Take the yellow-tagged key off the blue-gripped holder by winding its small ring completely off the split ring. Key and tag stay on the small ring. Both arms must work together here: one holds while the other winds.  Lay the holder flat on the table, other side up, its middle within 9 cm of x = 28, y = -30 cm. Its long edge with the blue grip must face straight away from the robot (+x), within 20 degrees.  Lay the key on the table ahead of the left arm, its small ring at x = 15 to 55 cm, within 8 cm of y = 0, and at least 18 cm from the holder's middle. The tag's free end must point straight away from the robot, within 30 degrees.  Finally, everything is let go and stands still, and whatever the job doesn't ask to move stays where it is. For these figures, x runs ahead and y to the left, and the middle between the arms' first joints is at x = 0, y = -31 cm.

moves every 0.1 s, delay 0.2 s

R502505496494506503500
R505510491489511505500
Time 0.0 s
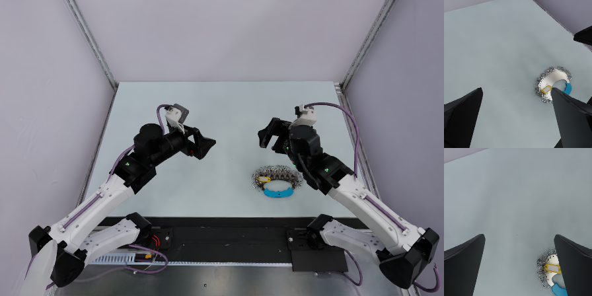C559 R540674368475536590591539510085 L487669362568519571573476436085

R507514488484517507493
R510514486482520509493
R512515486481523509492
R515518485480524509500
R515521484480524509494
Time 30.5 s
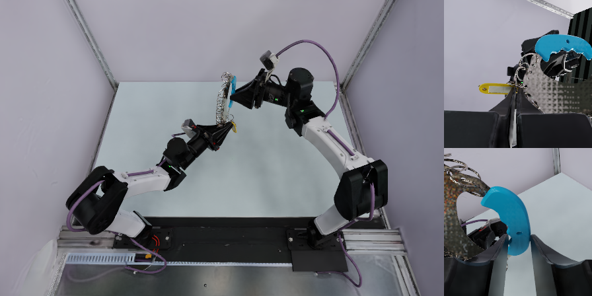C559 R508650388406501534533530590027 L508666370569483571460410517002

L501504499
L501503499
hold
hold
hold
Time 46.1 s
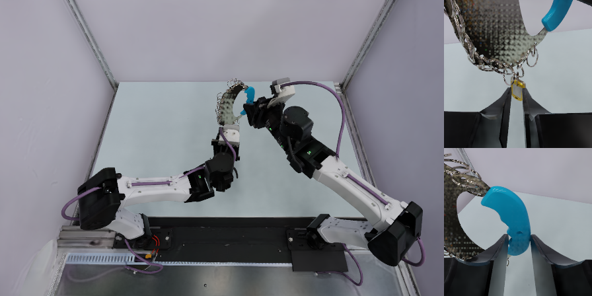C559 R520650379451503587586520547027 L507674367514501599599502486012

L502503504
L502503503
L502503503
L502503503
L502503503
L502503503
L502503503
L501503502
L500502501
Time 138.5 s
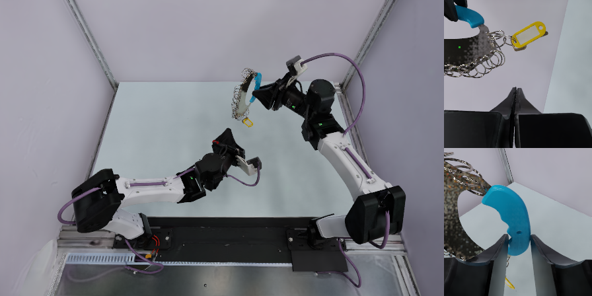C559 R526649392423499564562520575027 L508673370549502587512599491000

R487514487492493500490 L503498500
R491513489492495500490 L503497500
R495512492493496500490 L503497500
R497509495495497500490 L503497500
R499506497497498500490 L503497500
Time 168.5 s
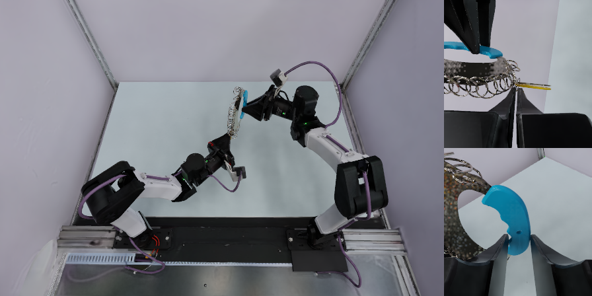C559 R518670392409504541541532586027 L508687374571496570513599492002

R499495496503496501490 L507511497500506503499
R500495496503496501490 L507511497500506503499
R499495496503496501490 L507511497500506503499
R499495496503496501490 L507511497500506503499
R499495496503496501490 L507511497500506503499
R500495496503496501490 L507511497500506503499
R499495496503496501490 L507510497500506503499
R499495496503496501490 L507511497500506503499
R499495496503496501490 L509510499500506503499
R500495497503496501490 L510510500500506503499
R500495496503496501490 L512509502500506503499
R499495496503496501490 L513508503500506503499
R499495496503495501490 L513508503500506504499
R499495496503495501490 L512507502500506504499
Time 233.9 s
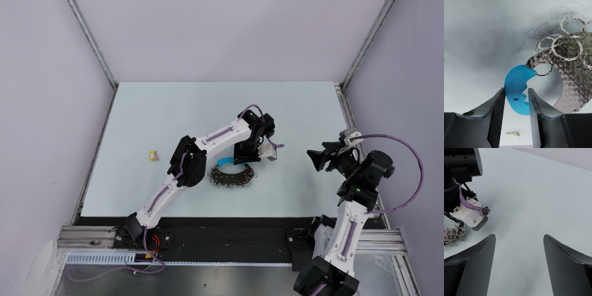C559 R577684360450516585586501550059 L515729371499600499493499400027

hold
hold
hold
hold
hold
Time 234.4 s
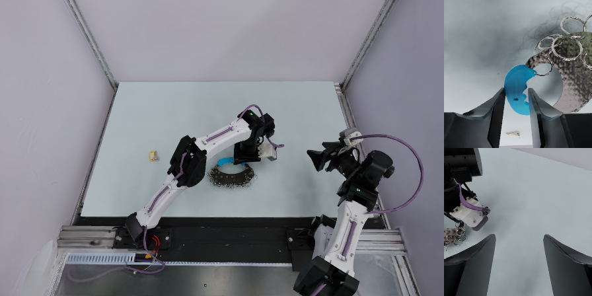C559 R577684360450516585586501550059 L515729371499600499493499400027

hold
hold
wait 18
L499507501
L498513502
L497517505
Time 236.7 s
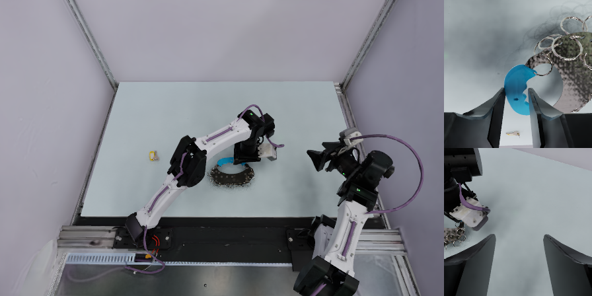C559 R577684360450516585586501550059 L515729371499600499493499400027

L498517509
L498514513
L495515516
L495513517503499499490
L495514519503500499490
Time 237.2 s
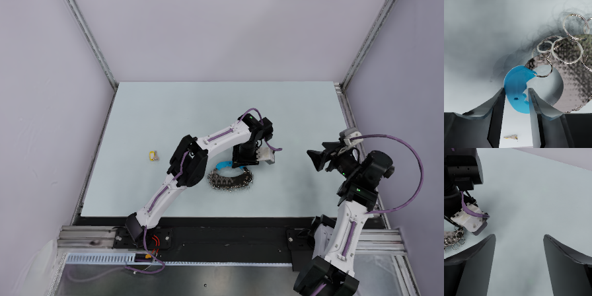C559 R577684360450516585586501550059 L513733370497600496493496400027

L495515519504500499490
L496516519504500499490
L496517520504500500490
L496517522504500500490
L497517520504500500490
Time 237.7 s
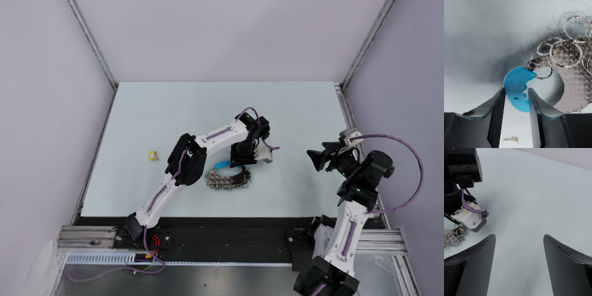C559 R577684360450516585586501550059 L511734371498600495494495400027

L497518520504500500490
L498519519504501500490
L498519517504501500490
L499519517504501500490
L499519517503501500490
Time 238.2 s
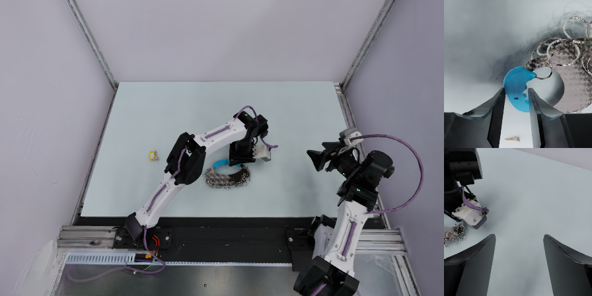C559 R577684360450516585586501550059 L510734373498600495494495400027

L499519517503500500490
L499519517503500500490
L499519517503500500490
L499519517504500500490
L499519517504500500490
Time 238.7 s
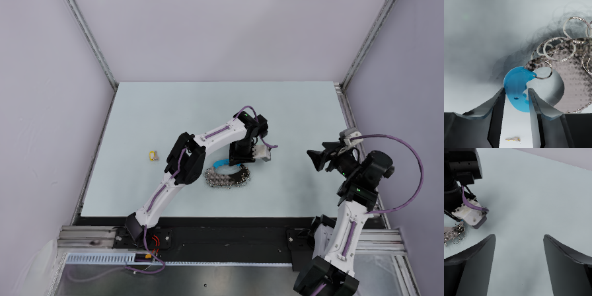C559 R577684360450516585586501550059 L510734373498600496494495400027

L499519517503500500490
L499519516503500500490
L499518516503500500490
L501518513503501500490
L503518510
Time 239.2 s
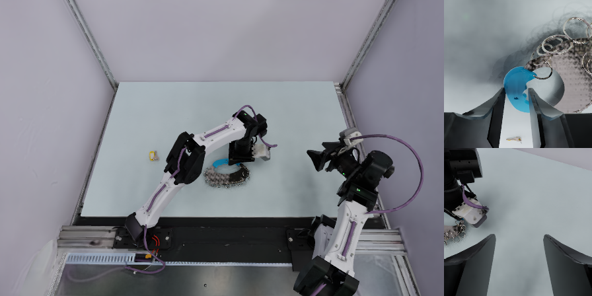C559 R577684360450516585586501550059 L509735374498600496494496400027

L503517508
L503517508
L503517508
L503517508
L503517508
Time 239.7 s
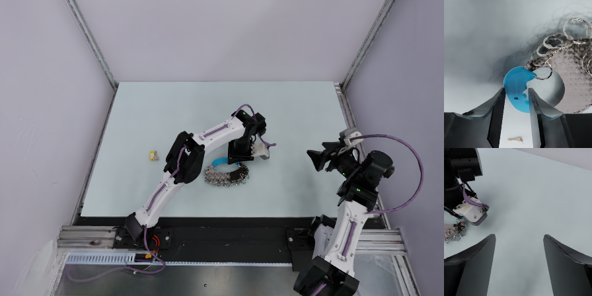C559 R577684360450516585586501550059 L509735375499600496494496400027

L503517508
L503517508
L503517508
L503517508
L503517508
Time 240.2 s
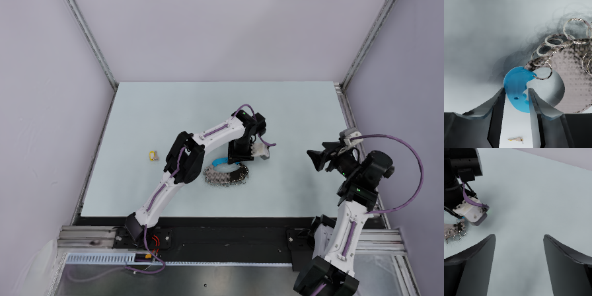C559 R577684360450516585586501550059 L509735375499600496494496400027

L503517508
L503517508
L503517508
L503517508
L503517508
L503517508
L503517508
L503517508
L503517508
L503517508
L503514510
L503511513
L504511517
L505511521
L505512521
L505512518
L505512514
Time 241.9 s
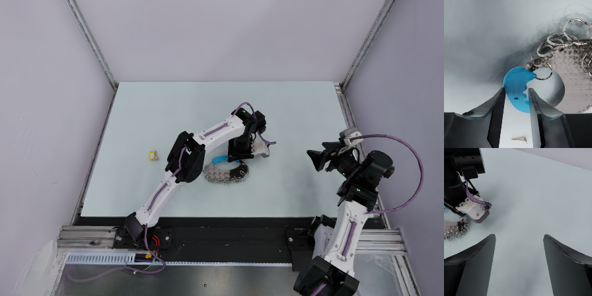C559 R577684360450516585586501550059 L509735378499600497493497400027

L505512513
L506513513
L506513512
L505513510
L505514507
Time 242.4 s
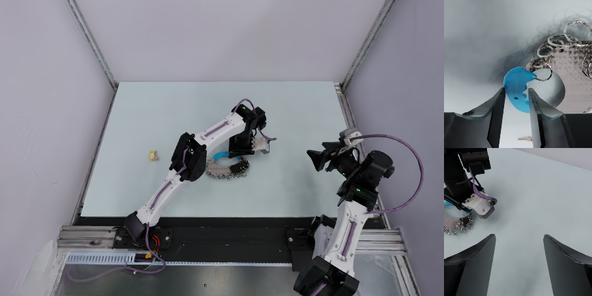C559 R577684360450516585586501550059 L510735383498600498493498400027

L504513505
L504513504
L504513503
L504513503
L504513503
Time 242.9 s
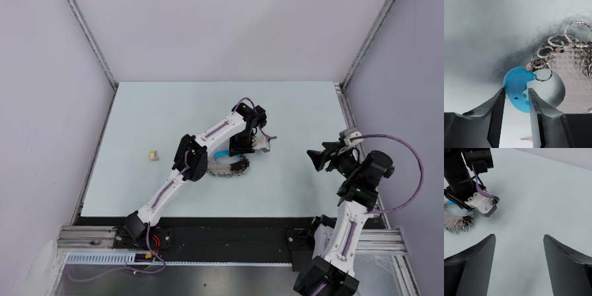C559 R577684360450516585586501550059 L510735384498600499493498400027

L504513503
L503513503
L503513503
L503513503
L503513503
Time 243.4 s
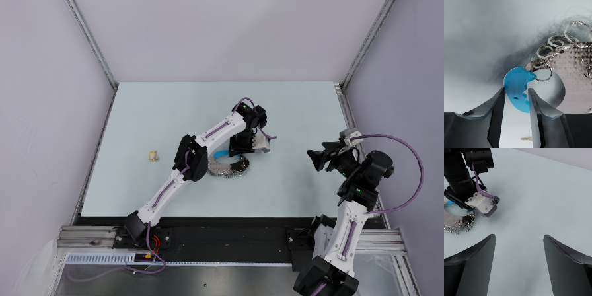C559 R577684360450516585586501550059 L510735384498600498492498400027

L503513503
L503513503
L503513503
L503513503
L503513503
L503513503
L503513503
L503513503
L503513503
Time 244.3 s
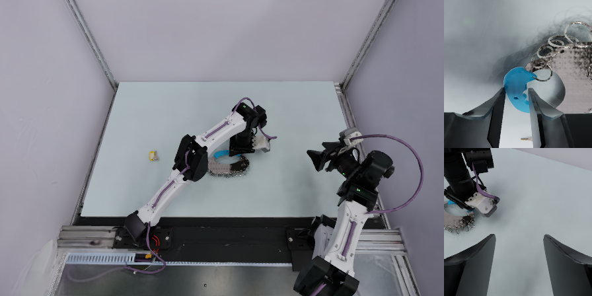C559 R577684360450516585586501550059 L510735384498600498492498400027

L503513503
L503513503
L503513503
L503513503
L503513503
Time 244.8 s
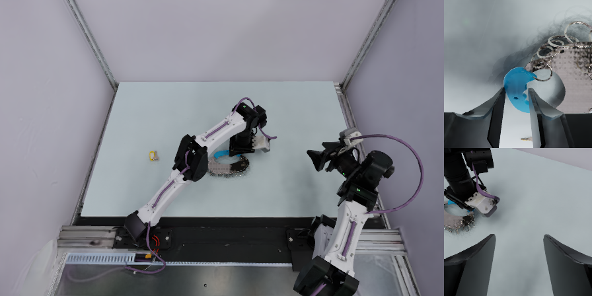C559 R577684360450516585586501550059 L510735384498600498492498400027

L503513503
L503513503
L504513503
L503513503
L503513503
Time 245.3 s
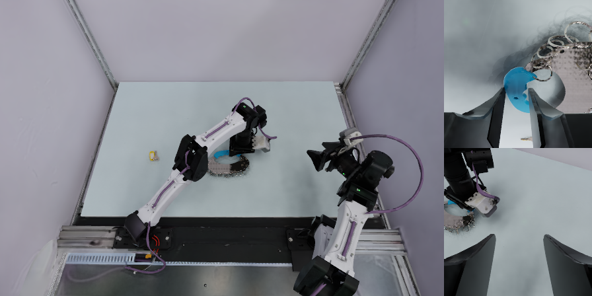C559 R577684360450516585586501550059 L510735384498600498492498400027

L503513503
L503513503
L503513503
L503513503
L503513503
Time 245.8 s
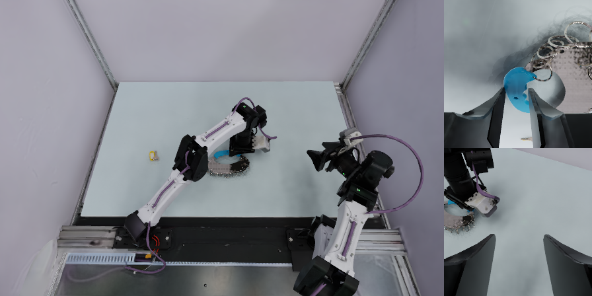C559 R577684360450516585586501550059 L510735384498600498492498400027

L503513503
L503513503
L503513503
L503512503
L503513503
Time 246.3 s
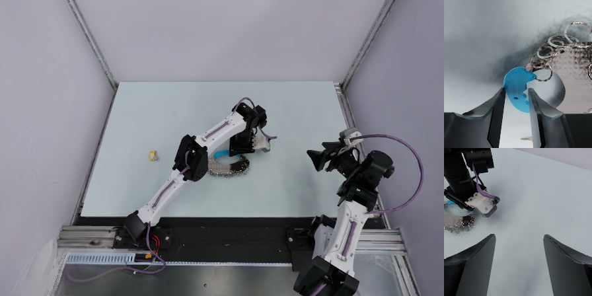C559 R577684360450516585586501550059 L510735384498600498492498400027

L503513503
L503513503
L503513503
L503513503
L503513503
L503513503
L503513503
L503513503
L503513503
L503513503
L503513503
L503513503
L503513503
L503513503
L503513503
L503512503
L503513503
L503513503
L503513503
L503513503
L503513503
L503512503
L503512503
L504512503
L501512499
L499512495
L497512490
L495512485
L497507482
L498506479
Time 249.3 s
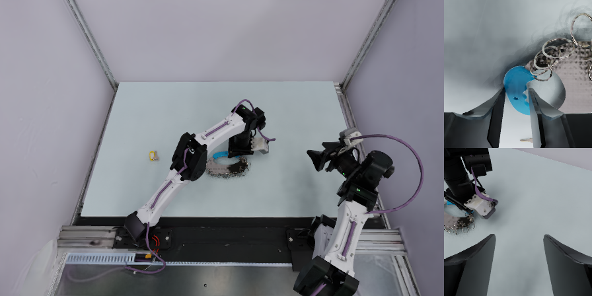C559 R577684360450516585586501550059 L509737384497600499492499400028

L501506479
L501506478497498500490
L501506477496498500490
L501507474496499500490
L501507474495499500490
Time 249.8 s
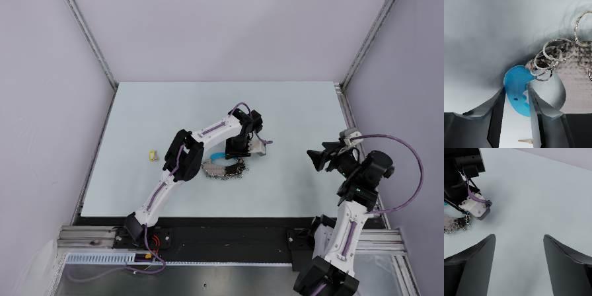C559 R577684360450516585586501550059 L506737382498600503493503400028

L502507472494499501490
L503507471494499501490
L503507469493499501490
L503508469493499501490
L503508471492499501490
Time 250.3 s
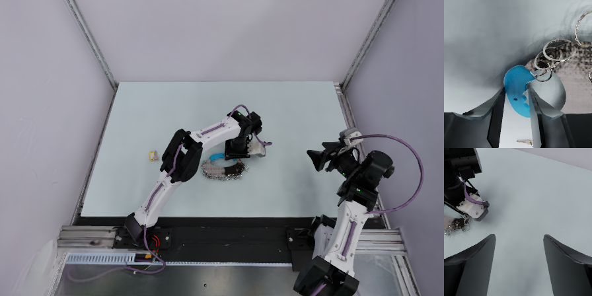C559 R577684360450516585586501550059 L506737381499600506492506400028

L503507472491498501490
L503507472491498501490
L503507472491499501490
L503507472491499501490
L503507472491499501490
L503507472491499501490
L503507472491499501490
L503507472491499501490
L503507472491499501490
L503507472491499501490
L503507472491499501490
L500500500500500500490
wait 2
L503500496
L503499498500500499490
L503498499502500499490
L503498501503500499490
L503497502504500499490
L503497504505500499490
L503497505505500498490
L503497507506500498490
L503497508507500498490
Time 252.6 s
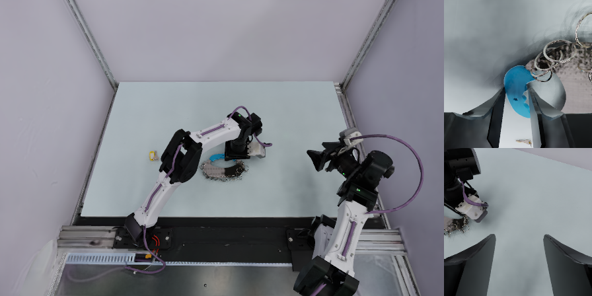C559 R577684360450516585586501550059 L506737381499600507493507401028

L503497510507500497490
L503497511508500497490
L503497511508500497490
L503497511508500497490
L503496508507501496490
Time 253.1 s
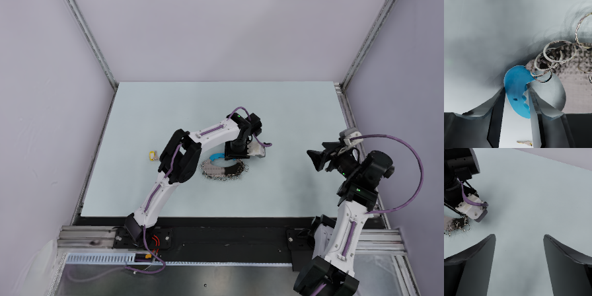C559 R577684360450516585586501550059 L506737382499599511493511401028

L504496506506501496490
L504496506506501495490
L504496506506500495490
L504497503505500495490
L504497502503500496490
